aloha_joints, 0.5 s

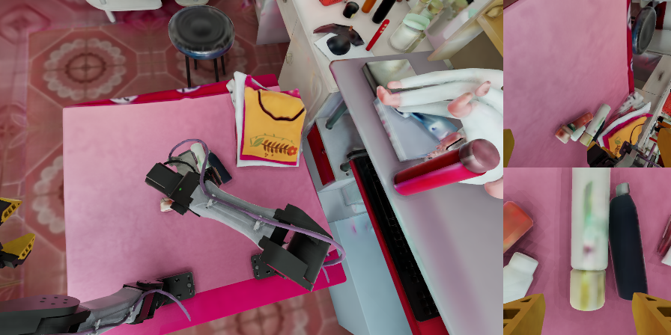R joints 47 99 68 -47 27 28, 289 11 83, 45 -18 -87, 21 -93 30, 56. L joints 66 100 88 -84 49 3, 235 408 204, 66 -38 -65, 61 -25 75, 93. Camera 87 -19 776, 29 -17 -94, -22 -97 11
[1.145, 1.738, 1.533, -1.474, 0.852, 0.055, 1.00, 0.823, 1.732, 1.179, -0.824, 0.474, 0.493, 0.60]

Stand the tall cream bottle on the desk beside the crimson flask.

[1.145, 1.738, 1.533, -1.474, 0.852, 0.055, 1.00, 0.807, 1.758, 1.237, -0.918, 0.428, 0.547, 0.59]
